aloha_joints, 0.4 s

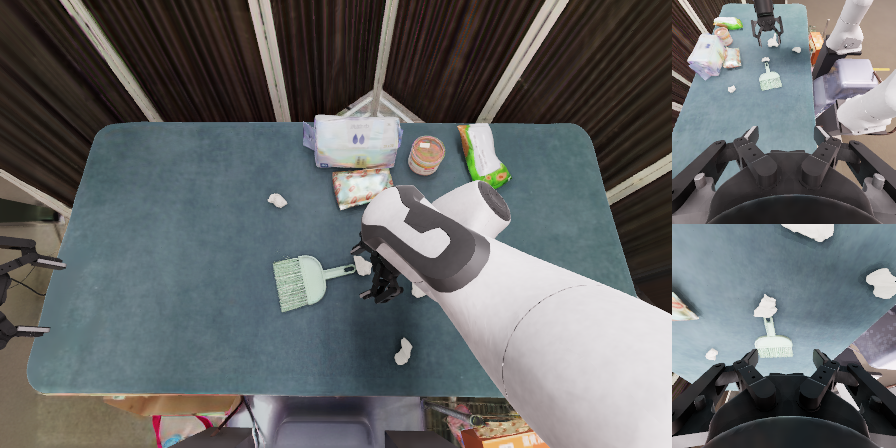R joints 17 5 -6 -144 50 135 3, 417 -85 116, -12 52 -84, -98 -21 1, 85. L joints 0 -29 35 -141 -12 101 77, 323 380 318, 2 -54 -84, -100 -4 -1, 85. Camera 234 -36 850, 37 0 -93, 2 -100 0
[0.008, -0.514, 0.607, -2.462, -0.218, 1.759, 1.336, 1.00, 0.291, 0.087, -0.109, -2.509, 0.875, 2.355, 0.053, 1.00]

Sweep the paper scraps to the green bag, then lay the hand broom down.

[-0.004, -0.487, 0.623, -2.443, -0.242, 1.736, 1.355, 1.00, 0.282, 0.273, -0.081, -2.377, 1.006, 2.303, -0.082, 1.00]
